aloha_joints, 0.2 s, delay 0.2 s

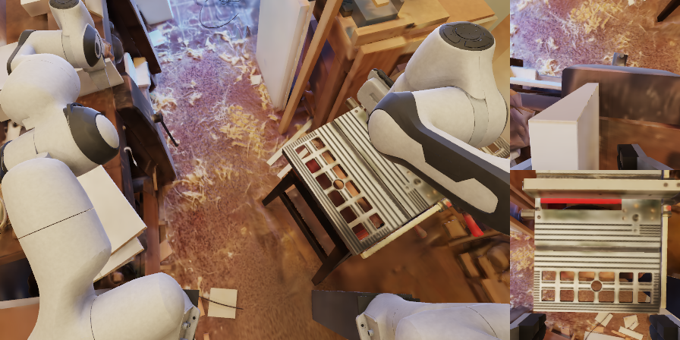R joints 7 -22 5 -146 2 123 113, 400 -215 265, -1 -1 -100, -84 -55 1, 77. L joints 27 65 -10 -54 20 123 123, 739 616 38, 3 15 -99, -91 -41 -9, 37. Camera 72 62 852, 37 2 -93, 4 -100 0
[0.474, 1.141, -0.182, -0.945, 0.351, 2.145, 2.147, 0.47, 0.126, -0.388, 0.096, -2.541, 0.040, 2.151, 1.967, 0.99]

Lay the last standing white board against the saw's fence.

[0.477, 1.133, -0.183, -0.957, 0.349, 2.143, 2.148, 0.48, 0.126, -0.388, 0.096, -2.541, 0.040, 2.151, 1.967, 1.00]
